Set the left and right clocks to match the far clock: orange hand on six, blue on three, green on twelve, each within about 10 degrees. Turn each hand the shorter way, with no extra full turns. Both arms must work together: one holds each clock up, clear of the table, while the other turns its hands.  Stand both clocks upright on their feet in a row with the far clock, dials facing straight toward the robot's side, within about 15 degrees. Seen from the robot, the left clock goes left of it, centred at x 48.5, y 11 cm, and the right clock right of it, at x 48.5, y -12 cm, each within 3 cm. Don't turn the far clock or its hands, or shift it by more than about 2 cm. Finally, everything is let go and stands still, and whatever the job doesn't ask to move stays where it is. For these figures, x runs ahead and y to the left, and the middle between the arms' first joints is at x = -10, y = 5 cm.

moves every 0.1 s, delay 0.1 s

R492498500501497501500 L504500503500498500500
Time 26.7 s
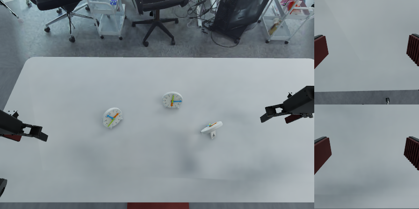C562 R613654313499600503600501497087e638623266 L389653294502600501600498499087e362626255

R484496501502494502500 L507501506500497500500
R468492501505489504500 L514501512499494500500e495490508
R455489502507484506500e496497504 L521502516498491500500e496486512
R443486501508479507500e495495506 L525502520499489500500
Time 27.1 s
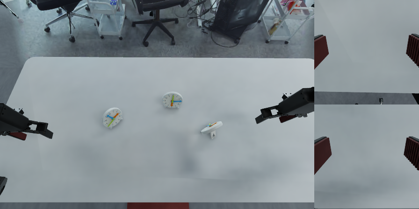C562 R601652313493599508599506512087e635623267 L395654298503600500600498509087e364624259

R436484501509476508500 L530502524499487500500
R431483501510475509500 L533502525498487500500
R432483500510476509500 L533502525498487500500e517488520
R432483500510476508500e487494508 L533502524499487499500e515487518
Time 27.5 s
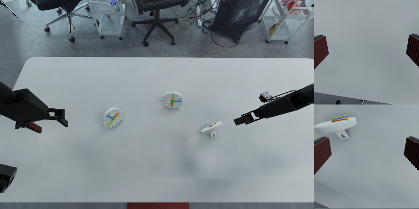C562 R575646313478596516587512547087e630623269 L409655308503600497596498529087e372621266

R431483500509476508500e487493509 L532502525499487500500
R432483499509476508500 L531502525498487500500
R431483499509476509500 L533502525498487499500
R431483499509476509500 L533502525499487499500
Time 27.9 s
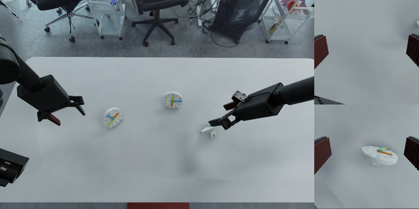C562 R546640313461590518563512577087e622621272 L421656318504600496588498548087e382616273

R431483499509476509500 L534502525499487500500
R431483498509476509500 L534502524498487500500
R433483498509477508500 L533502524498487500500
R440484499507480507500 L529502522499488500500
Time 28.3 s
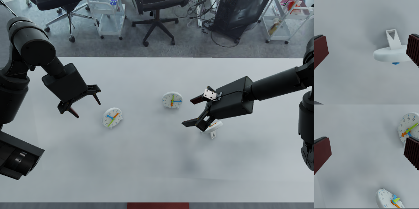C562 R518634313445582512529505595087e613620274 L435657328506600494576499565087e393612279

R446486499506482507500 L525502519499489500500
R463490499504488505500 L517501513499493500500
R477493499502493503500 L511500509499496500500
R488495500501496502500 L504500505
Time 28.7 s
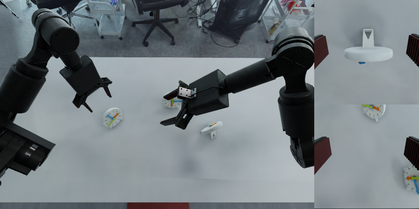C562 R502630312437578506510500600087e605617276 L443657333506600494569500573087e400608282

R496497501 L501500502
R499498501
R499498500
hold
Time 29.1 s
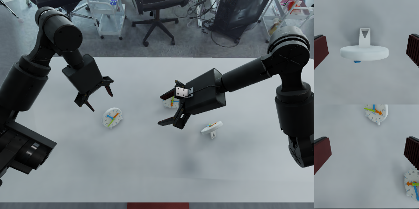C562 R501630312437577505509500600087e604617276 L444657334506600493568500573087e401607282

R500498501 L498501501
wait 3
L500505498
L501510496501501500500
L501521494
L502529492500502499500
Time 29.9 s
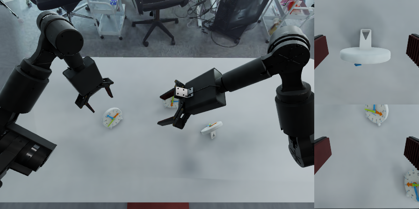C562 R501629312437577505509500600087e604617276 L444661333506600494569500573087e400610280

L502533493500501500460
L502535496500500500460
L502532497500500500467
L501528497499500500487
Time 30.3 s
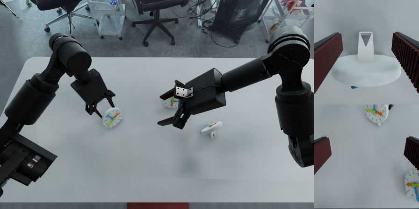C562 R501629312437577505509500600087e604617276 L445675331507600495569499572041e399616276

L500521497499500500505
L500516498500500500505
L500509499
L500506499
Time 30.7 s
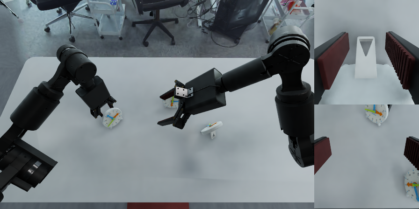C562 R501629312436577505509500600087e604617276 L445681330507600494569499572045e398619274

L500503500500500500460
L500501500500500500460
L500500500500500500467
L500500500500500500479
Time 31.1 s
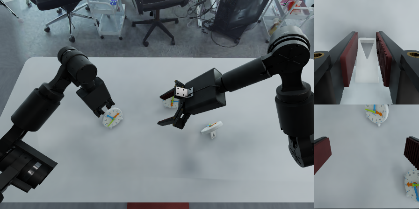C562 R501629312436577505509500600087e604617276 L446682330507600495569499572022e398620273

L500500500500501500479
L500500500500501500479
hold
hold
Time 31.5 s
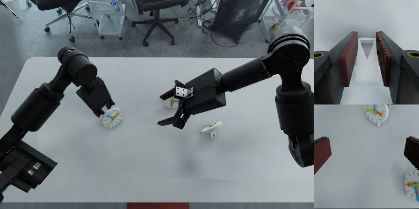C562 R501629312436577505509500600087e604617276 L446682330507600495570499572022e398620273

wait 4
R498502500 L500496500
R496505500 L500491500
R493509500 L507485496498496497490
R490512501 L515481493497492494490
R488513501 L528483487495485488490
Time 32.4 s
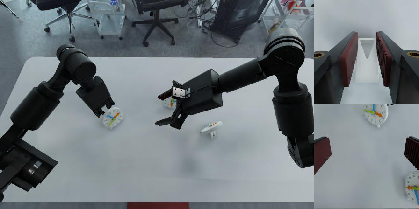C562 R498632313436577505508500600087e603618275 L448678329511599492565499576022e399620273

R488515500 L538486482493479483490
R488515500 L543488479492478481490
R488515500 L546490477491477480490
R487516501 L545490477491477480490
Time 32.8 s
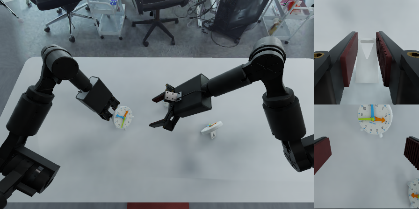C562 R493637313436577505508500600087e601620274 L465672321539592490535496594022e400627267

R485517501 L543491478491478480490
R484519500 L531494484494484486490
R484520500 L521496488496490491490
R488515500 L510498494498496496490
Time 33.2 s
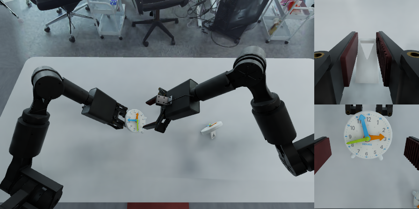C562 R486646314436577505508500600087e598621271 L479669314559580494510500600022e402636256

R491511500 L503500498e490501498
R496505500 Le489499501
hold
hold
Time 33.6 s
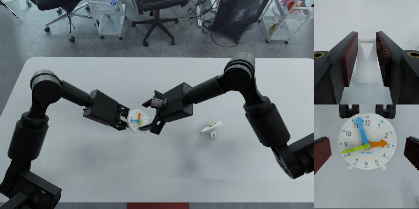C562 R485648314436577505508500600087e597622270 L480669314560580494509500600022e401637255

hold
R494501495500501500500
R488502489
R482504483501502500500
R477505479501503500500
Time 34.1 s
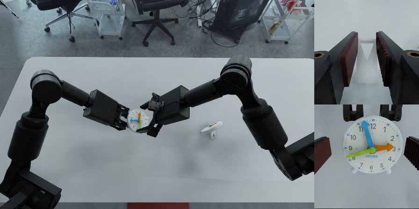C562 R479649309436577507512500599087e594624268 L480669314560580494509500600022e401637255

R480507485
R486508494
R492508499
R495508501
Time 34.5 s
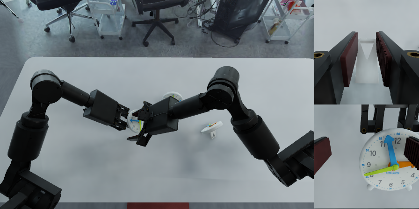C562 R474652306436577508512499599087e591625266 L480669314560580494509500600022e401637255

R501507504
R506506505
R509507504
R510508503
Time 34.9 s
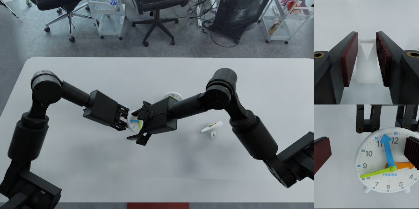C562 R475654307436576508511499599087e592626265 L479669314560580494509501600022e401637255

R510508501
R510508500
R511509499
R511509499
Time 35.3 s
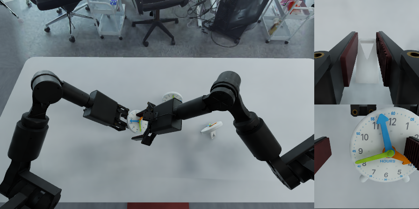C562 R479658307436577508511500599087e596628264 L479669313560580494509501600022e401637255

R510509498
R510509496
R508508494
R507506493
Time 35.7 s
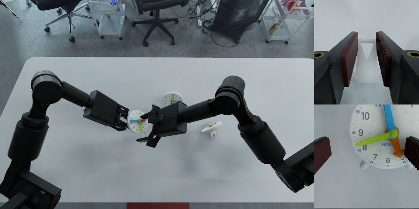C562 R483661306436577508512500599087e600631262 L479669313560580494509501600022e401637255

R504504493
R502503494
R501502496
R501501497
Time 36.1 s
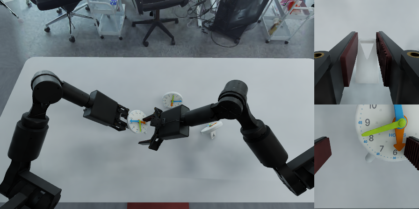C562 R484662304436576508512500599087e602632260 L479669313560580494509501600022e401637255

hold
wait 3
R501499502
R502499504
R505494504
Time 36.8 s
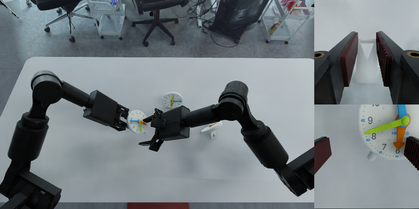C562 R485663304436577508512500599087e602632261 L479669313560580494509501600022e401637255

R508489503
R498485496
R488482489
R479479484
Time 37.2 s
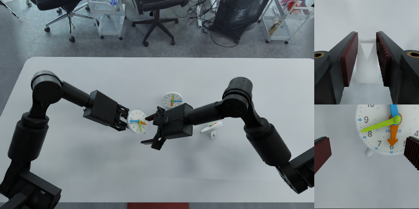C562 R485657303436577508513500599087e600630262 L479669313560580494509501600022e401637255

R475480481
R474484483
R477489486
R484498493
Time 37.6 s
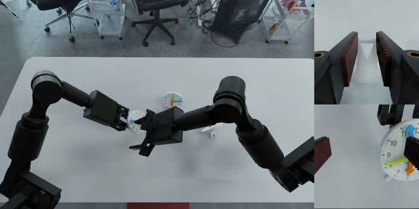C562 R475651296436577508513500599087e593628263 L479669313560580494509501600022e401637255

R489505498
R492503505
R493499510
R496497514
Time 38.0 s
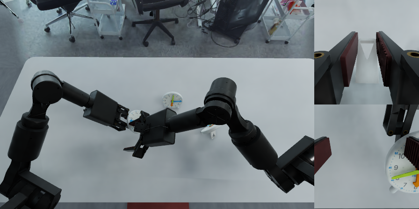C562 R471652298437577508512500599087e589627263 L479669314560580494509501600022e401637255

R498496516
R500498518
R502500518
R505502517
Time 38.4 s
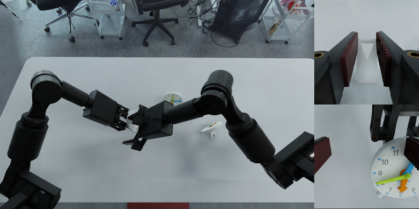C562 R471652303436577507511500599087e589625265 L479669314560580494509501600022e401637255

R507504515
R508505512
R508505508
R507505505
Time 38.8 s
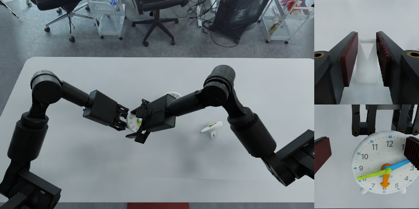C562 R474653309437577508512499599087e590624266 L479669314560580494509501600022e401637255

R506504504
R503503502
R502502501
hold
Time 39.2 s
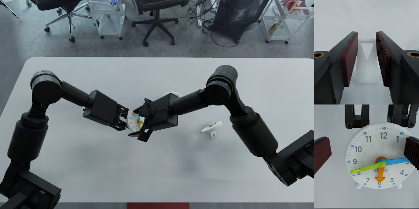C562 R475654310437577508512499599087e592625266 L479669314560580494509501600022e401637255

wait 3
R499498500
R498496500
R502491500
R506487500
R515497504
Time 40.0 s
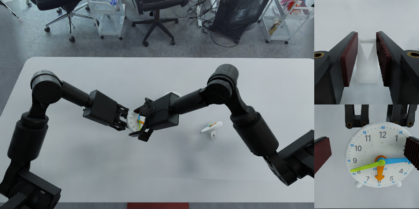C562 R477652310437577508512500599087e593625267 L479669314560580494509501600022e401637255

R522508509
R527518512
R529523514
R520521511
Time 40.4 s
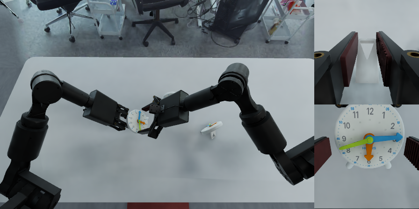C562 R486657314437577508511499599087e599626266 L479669314560580494509501600022e401637255

R511519508
R500513504
R493507501
R489498499
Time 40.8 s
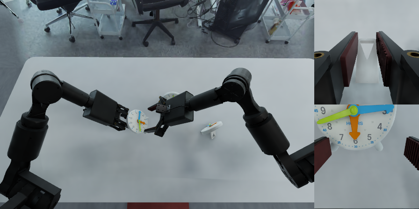C562 R488662317436577508512500599087e601628265 L479669314560580494509501600022e401637255

R487492498
R486489499
R485488500
R485487501
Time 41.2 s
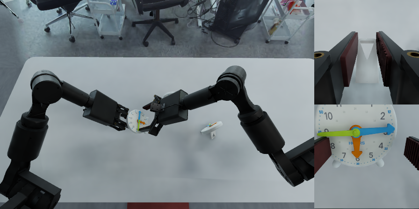C562 R482658317436577508513500599087e597626267 L479669314560580494509501600022e401637255

R486488502
R486488504
R487488506
R489490509
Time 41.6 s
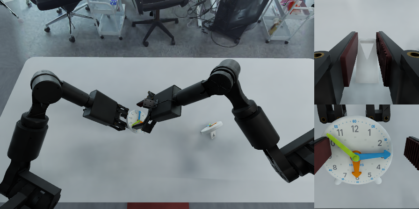C562 R476653319436577508512500599087e591621269 L479669314560580494509501600022e401637255

R490491511
R493493512
R496495511
R498497509
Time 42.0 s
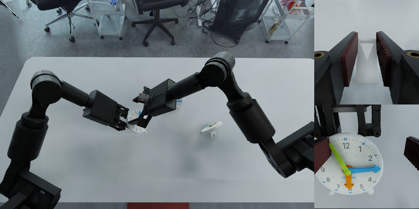C562 R474652322437577508512500599087e588618271 L479669314560580494509501600022e401637255

R499499507
R500499505
R500500503
hold
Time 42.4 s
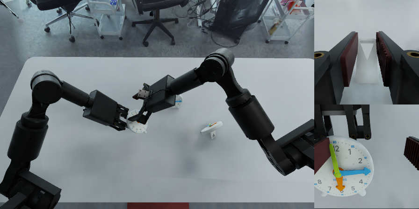C562 R474651325437577508512500599087e587617272 L479669314560580494509501600022e401637255

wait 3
R500499498
R500499497
R504496495
R507492494 L500500501
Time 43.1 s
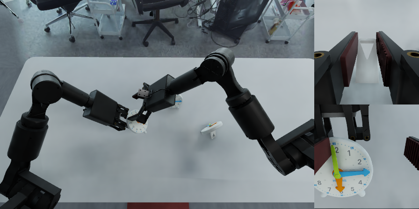C562 R474650324437577508512499599087e588617273 L479669314560580494509501600022e400636256

R513484494500500499500 L501500505504507502490e494491512
R520478496 L503501510507513505490e496484522
R530480496499504498500 L503501518509520508490
R537486495497507496500 L505500522511525510490
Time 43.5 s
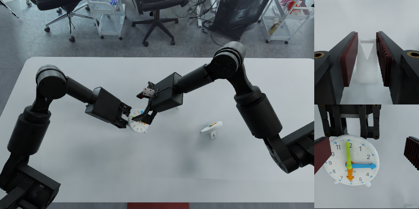C562 R482642322438578509515501599087e592617274 L481669317554584491528492596022e401630262

R545498494496510493500 L506499525513526511490
R548506494496513492500 L506500524513527511490
R551511492495514491500 L506500524513527511490
R551511492495515490500 L506499525513527511490
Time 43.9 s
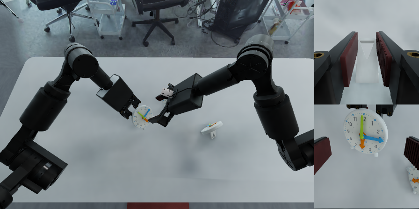C562 R501643318449585512533506594087e599618275 L483670326536593489566483573022e409616275

R551511493495515490500 L506500525513527512490
R550511492495514491500 L507500524513527511490
R550511492495514491500 L507499523513527511490
R551512492494515491500 L506500524513527511490
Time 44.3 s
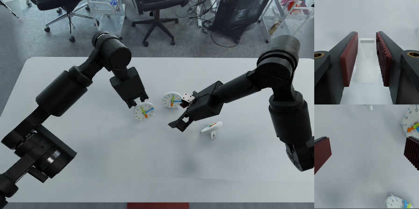C562 R522648314464592515554507584087e605619274 L485671337517598497592485535022e420604281

R552512492494515490500 L507502525511523510490
R551511491495515490500 L507505525509518508490
R550510491495515491500 L507509524506512505490
R550511491494515491500 L507512524504507503490
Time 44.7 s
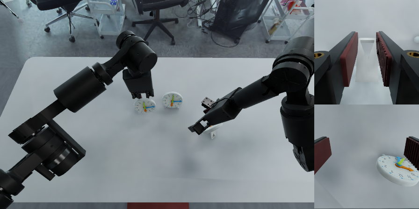C562 R546653310483598512575505566087e611620274 L488674348506600507600493504022e431595281

R548511492494514491500 L505512519503503502490
R546510493495513492500 L504511514502502501490
R534507494496510494500 L502510507
R524505496497507495500e517495502 L501507502
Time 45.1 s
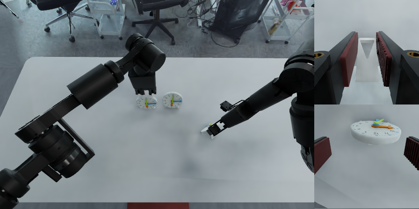C562 R561656308494600508585501553087e616620273 L489678353505599510600495501022e437590280

R511503498499503498500e514493504 L500505500
R505501500 L500504500e503496499
L500502500e503495500
hold
